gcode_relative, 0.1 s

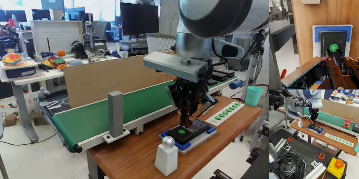R 484 86 56, -1 -1 -100, 100 1 -1, 13. Camera 251 422 295, 75 -55 -37, -59 -81 2

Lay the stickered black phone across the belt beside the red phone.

G91 G1 X0.4 Y-4.0 Z-2.1 A0.1 B0.0 C0.0 S53.4
